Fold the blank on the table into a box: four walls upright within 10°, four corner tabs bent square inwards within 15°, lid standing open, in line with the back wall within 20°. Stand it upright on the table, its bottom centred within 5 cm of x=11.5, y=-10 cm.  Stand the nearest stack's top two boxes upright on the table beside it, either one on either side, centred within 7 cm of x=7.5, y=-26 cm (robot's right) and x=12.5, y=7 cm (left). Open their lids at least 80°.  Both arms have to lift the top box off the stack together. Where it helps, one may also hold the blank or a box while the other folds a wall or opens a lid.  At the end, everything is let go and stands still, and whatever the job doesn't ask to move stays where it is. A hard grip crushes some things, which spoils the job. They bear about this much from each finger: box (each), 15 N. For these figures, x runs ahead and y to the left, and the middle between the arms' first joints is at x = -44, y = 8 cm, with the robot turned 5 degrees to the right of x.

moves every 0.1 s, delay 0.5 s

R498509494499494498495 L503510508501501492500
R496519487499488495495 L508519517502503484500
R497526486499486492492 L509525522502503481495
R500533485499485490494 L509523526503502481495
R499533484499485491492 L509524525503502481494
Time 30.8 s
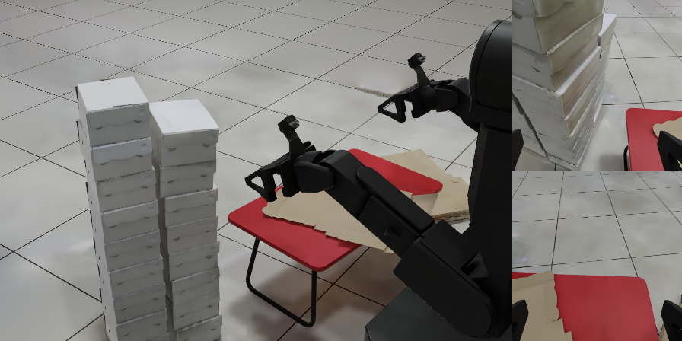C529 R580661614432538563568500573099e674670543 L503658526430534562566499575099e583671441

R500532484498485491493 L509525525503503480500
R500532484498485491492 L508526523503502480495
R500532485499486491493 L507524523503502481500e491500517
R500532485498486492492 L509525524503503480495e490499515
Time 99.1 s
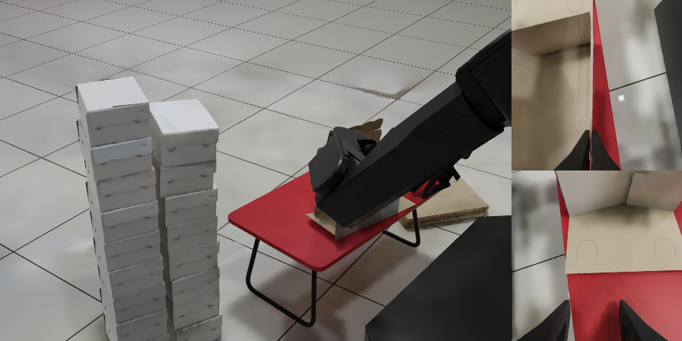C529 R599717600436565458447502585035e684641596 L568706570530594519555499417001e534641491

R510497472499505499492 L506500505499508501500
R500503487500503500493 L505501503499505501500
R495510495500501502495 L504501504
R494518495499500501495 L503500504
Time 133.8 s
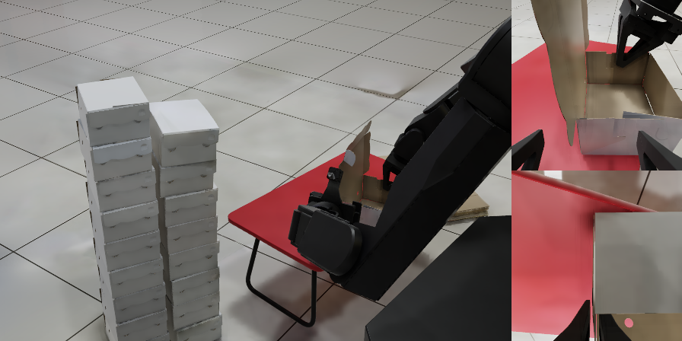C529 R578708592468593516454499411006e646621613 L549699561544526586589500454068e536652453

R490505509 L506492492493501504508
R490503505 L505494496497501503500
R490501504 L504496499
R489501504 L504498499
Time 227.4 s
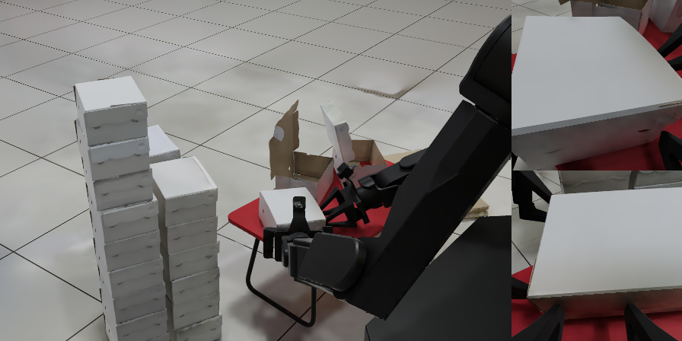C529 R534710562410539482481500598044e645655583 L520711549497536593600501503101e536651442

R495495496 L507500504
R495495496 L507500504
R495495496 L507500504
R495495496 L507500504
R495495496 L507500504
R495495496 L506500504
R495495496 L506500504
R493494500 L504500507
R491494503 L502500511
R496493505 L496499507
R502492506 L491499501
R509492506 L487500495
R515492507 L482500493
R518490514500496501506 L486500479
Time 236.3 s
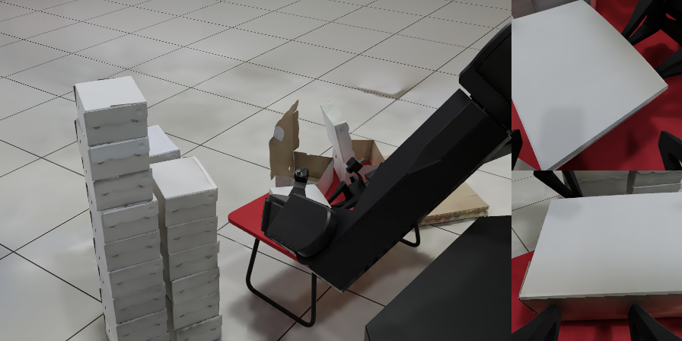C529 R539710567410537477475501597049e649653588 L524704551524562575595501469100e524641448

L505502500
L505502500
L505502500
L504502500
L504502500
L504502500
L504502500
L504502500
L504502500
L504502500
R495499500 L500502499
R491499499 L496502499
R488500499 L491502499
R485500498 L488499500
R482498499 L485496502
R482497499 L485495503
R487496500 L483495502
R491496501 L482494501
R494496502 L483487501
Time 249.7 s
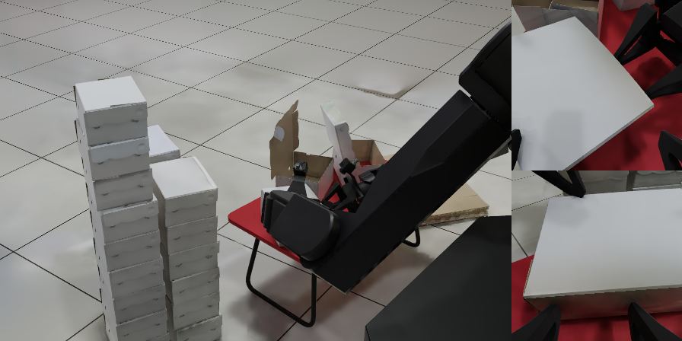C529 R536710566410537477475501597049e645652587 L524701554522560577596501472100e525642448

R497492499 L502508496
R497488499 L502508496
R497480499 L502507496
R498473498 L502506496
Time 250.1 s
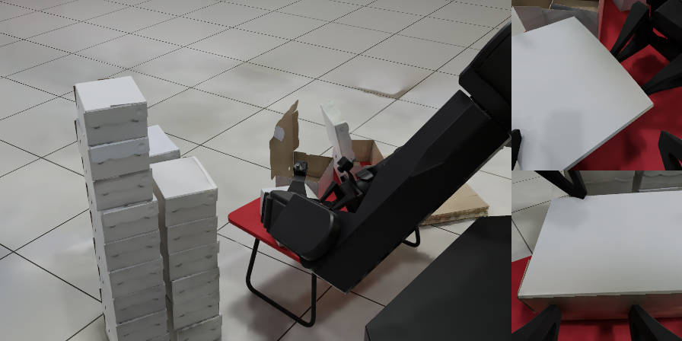C529 R535710568412537471470502595049e642651589 L524701554522560577596501472100e525642448

R496466499499499504500 L502506496
R494465498499499504500 L502505495
R492466498500499503500 L502504495
R491466497500499504500 L501504495
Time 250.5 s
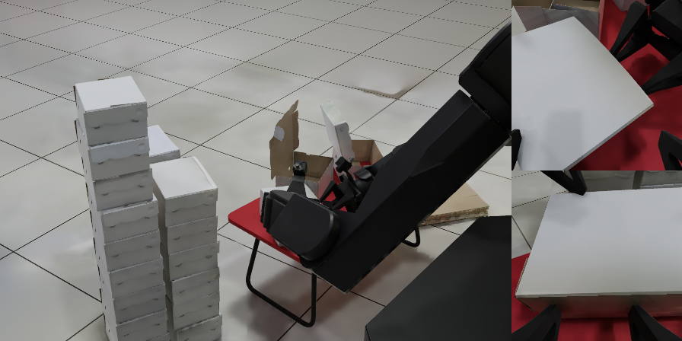C529 R535710567413540471469501595049e642650589 L524701554522560577596501472100e525642448

R490467497500499504500 L501504495
R492474498500499504500 L502505494
R492476499500499504500 L502505494
R492478499500499504500 L502505494
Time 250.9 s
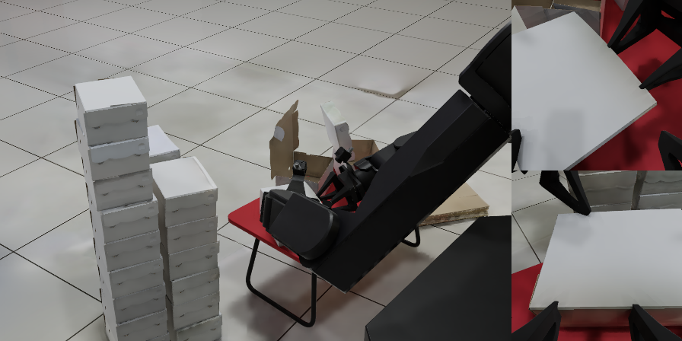C529 R534704567413540471469502595049e644649591 L523701554521561577596501472100e525642448

R491477499500499504500 L502505493
R491477499500499504500 L502505493
R491477498500499504500 L502505493
R491477498500499504500 L502505493
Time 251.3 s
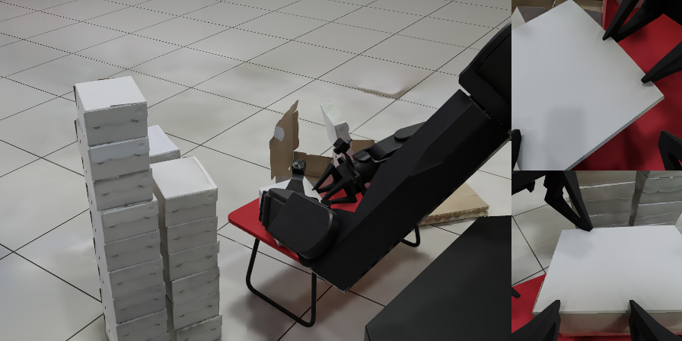C529 R533698567413541471469501595049e645648592 L523701554521561577596501472100e525642448

R491478498500500503500 L503505493
R493482499500500503500 L503505493
R493484499499499504500 L503505493
R494486499499499504500 L503506493
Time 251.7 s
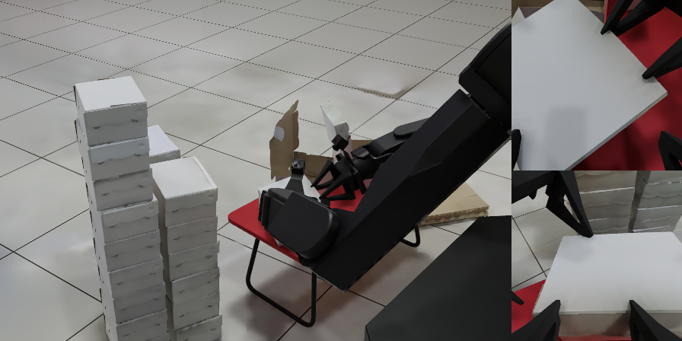C529 R532696567413541471469501595049e645648592 L522701554521561577596502473100e525641448

R494487501 L503506493
R495488501 L503506493
R495489501 L503506493
R496489500 L504506493
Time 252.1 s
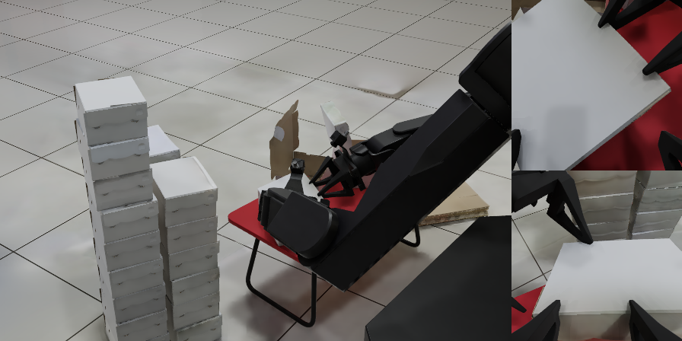C529 R531694566413540472469501595049e645648593 L522701554521561577596502473100e525641448

R497492500 L504506493
R499496499 L504506492
L504506493
R502503499 L502504494
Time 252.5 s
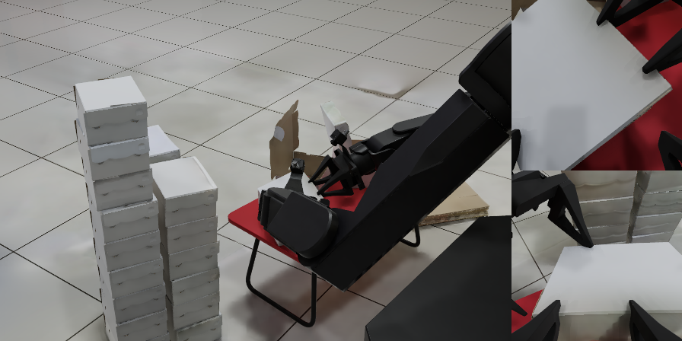C529 R531693566413539471469501595049e645648593 L522700554521561577596502473100e525641448

R502503499 L501503496
R502503499 L501503496
R502503499 L501502496
R501503499 L500502496
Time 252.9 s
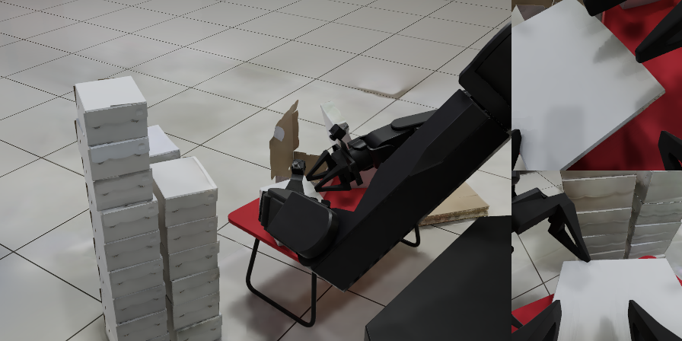C529 R529689566412537471468500595049e644647593 L523701554522561576596501472100e525641448

R501502500 L500502496
L500502497
L500502497
L500502497
L500502498
L500502498
L499502499
L499502499
L499502499
L499502499
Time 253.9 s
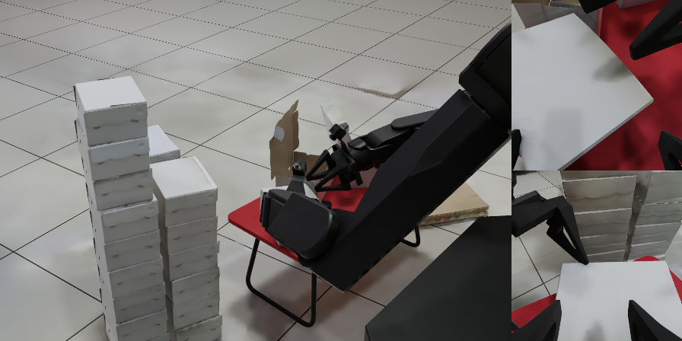C529 R529689566412537470468500595049e644647593 L523701553522561576596500472100e525641448

L499502499
L499502499
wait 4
R511510504 L500502499
R522519507 L499503499
R527526510 L499503499
R526540510502500496500 L500503499
R518544506502500497500 L500503499
R512541503501500496500 L500503499
R505535498500500496500 L500503499
R495527492 L500503499
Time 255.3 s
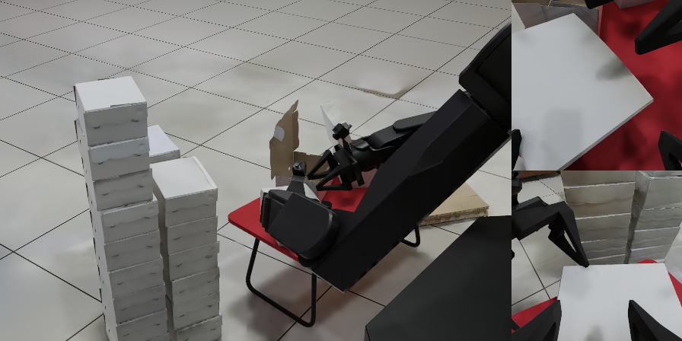C529 R531690567410533470469501595049e646647593 L523701553522561576596500472100e525641448

R490517491 L497503498
R491510493 L495503498
R491503497 L493503497
R489500498 L491503497
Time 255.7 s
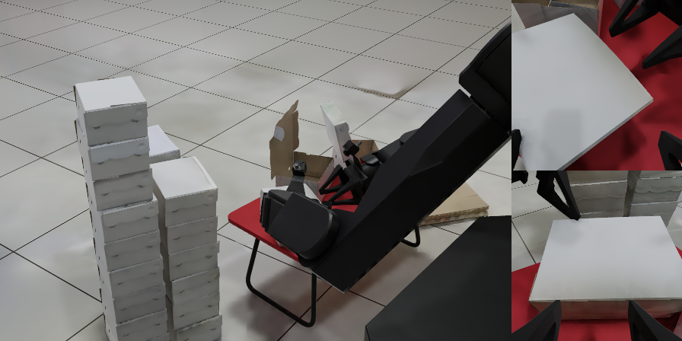C529 R538703571411536472470500595049e648648593 L523701553522561576596500472100e525641448

R487499497 L489503496
R487500496 L488503496
R489499494 L489504497
R490499494 L493506498
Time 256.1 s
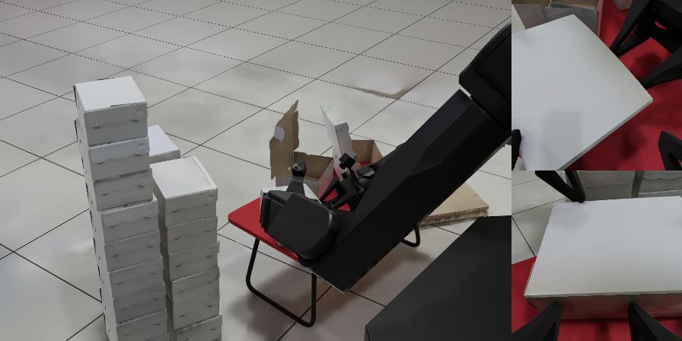C529 R536708568412536471469502595049e644650590 L523701553523560576596500471100e525641448

R492499494 L496509499
R492499494 L497509500
R490499493 L499509500
R489499493 L501508501
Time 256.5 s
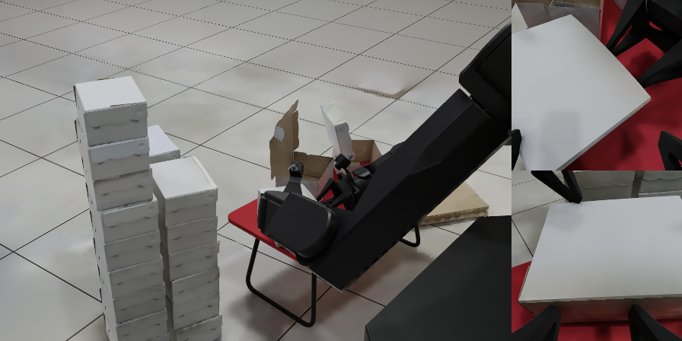C529 R533709568412537471469502595049e641650589 L522701552524560576596500471100e524641448

R490498493 L502508500
R492498493 L503508500
R493498493 L504508500
R493498493 L504508500
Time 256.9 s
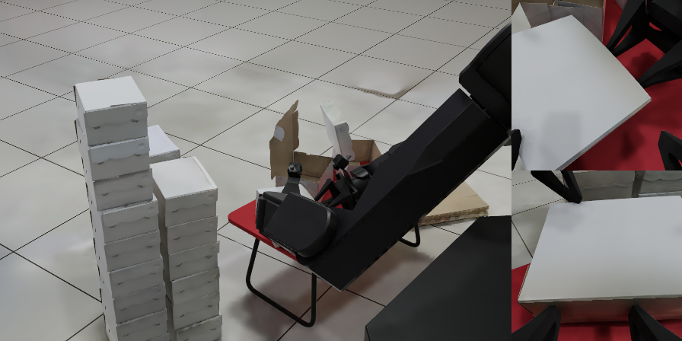C529 R532709568412537471469502595049e640650589 L521701552523560577596500471100e524640448

R493498493 L504508500
R494498493 L504508500
R494498493 L505508500
R494498493 L505508500
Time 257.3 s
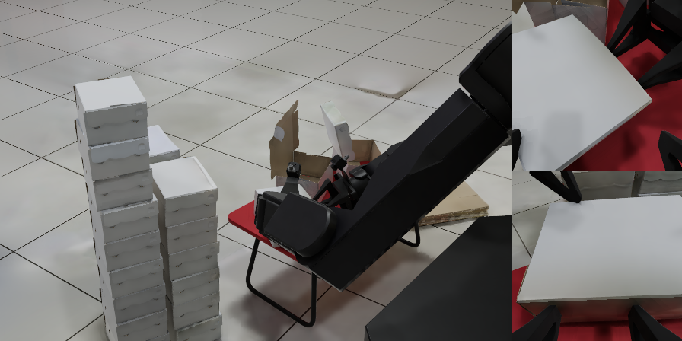C529 R531709568412537471469502595049e639650588 L520701552522560577596501472100e524640448

R494498493 L505508500
R494498493 L505508500
R494498493 L505508500
R495498493 L505508500
R495498493 L505508500
R495498493 L505508500
R495495493 L505508500
R495492493 L505508500
R496489494 L505508500
R496486495 L505508500
R497482495 L505507500
R497479495500499503500 L505507500
R496475495499499504500 L505506500
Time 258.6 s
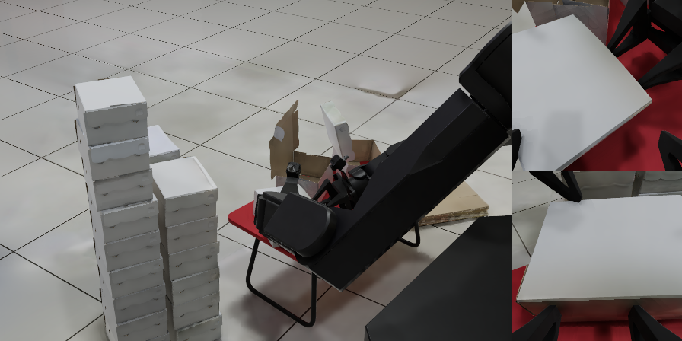C529 R531709567412538471469501595049e638650588 L520701552522560577596501473100e524640448

R496474495498499504500 L505505500
R495473495498499504500 L505505500
R495475496499499503500 L506505500
R495478496499499503500 L507505500
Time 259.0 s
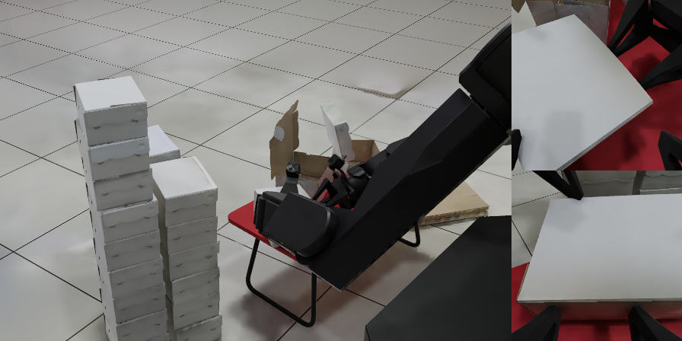C529 R531709567413541472469500595049e639650589 L520701552521560577596501473100e524640448

R495481498499499504500 L507504501
R495482499500499503500 L508504501
R495482500 L508504502
R494479500499499503500 L508504502
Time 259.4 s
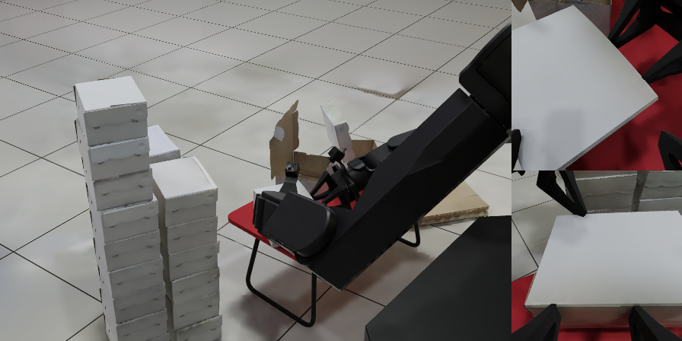C529 R530703566413541471469500595049e641649590 L519701552521561577596501473100e524640447

R494479500499500504500 L508504502
R495481501500500504500 L508503502
R497487501 L508503502
R499493504 L508503503
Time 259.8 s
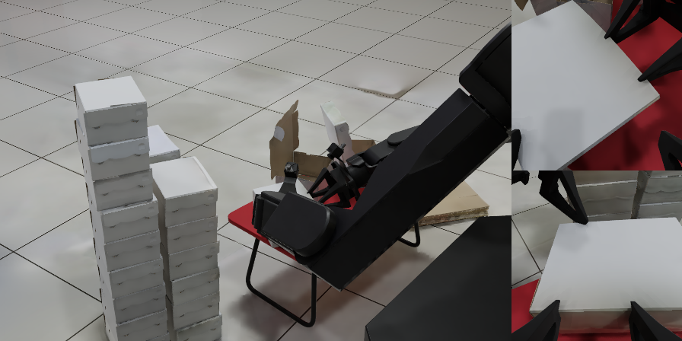C529 R530701566413541471469501595049e641649590 L519701551521561577596501473100e523640447

R500494504 L508504503
R500494504 L508503503
R499494504 L508504503
R499496503 L508503503
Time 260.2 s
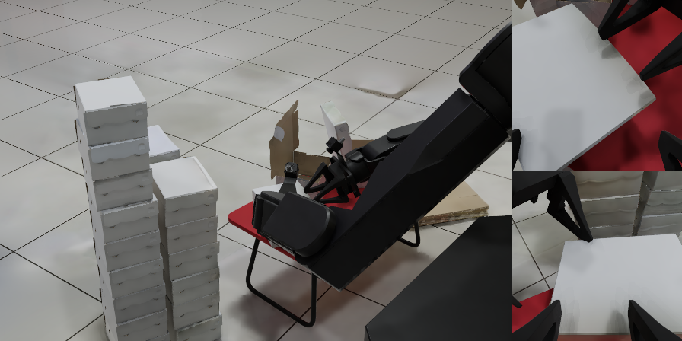C529 R528696564413538470468501595049e641649591 L519701551521561576596501473100e523640447

R500498503 L508503503
R501499502 L508504503
R501500502 L508503503
R501500502 L508504503
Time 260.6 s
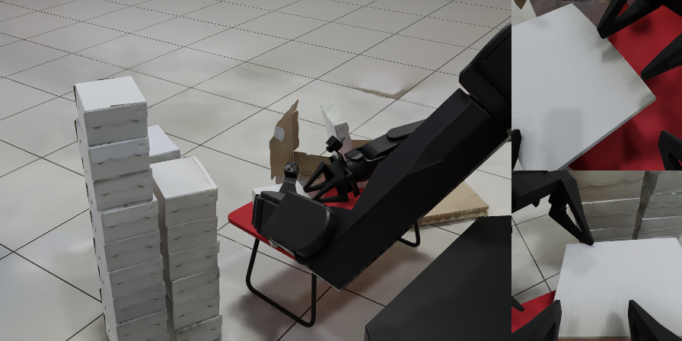C529 R528695564412537470467501595049e641649591 L519701551521561576596501473100e523640447

R502501502 L508503503
R501501502 L508504503
L508504502
L508504502
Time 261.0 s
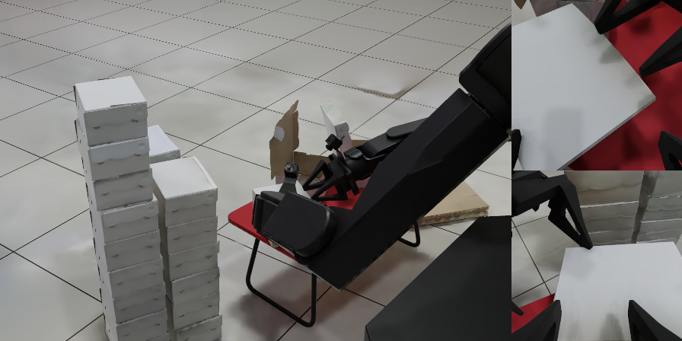C529 R527694564412537470468501595049e641648591 L519701551521561576596501473100e523640447

L508503503
R511510504499500502500 L508503503
R521520509499500503500 L508503503
R528530513500500501500 L508504503
R523541508500501498500 L508503503
R513540501499501498500 L508504503
R506534495499500499500 L508503503
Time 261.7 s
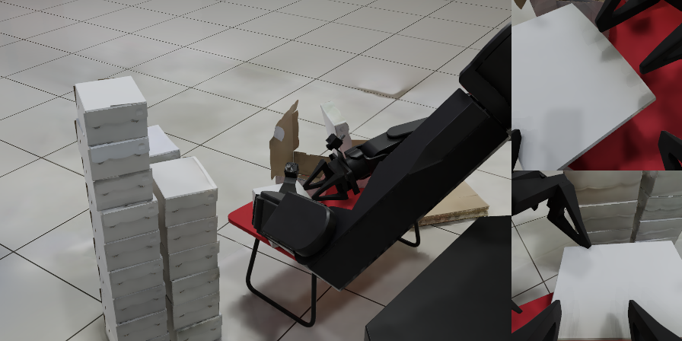C529 R527693565411535470468500595049e642648591 L519701551521561576596501473100e523640447

R502529490 L508503503
R501525487499498499500 L508504503
R502519489 L508503503
R501518492 L508504502
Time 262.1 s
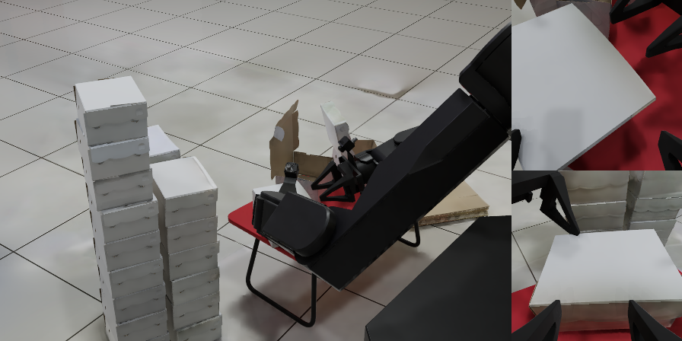C529 R533699571409529471469499595049e645648592 L519701551521561576596501473100e523640447

R499515491499499499500 L508504502
R498516489 L508504503
R498516488 L508503503
R498515490 L508503503
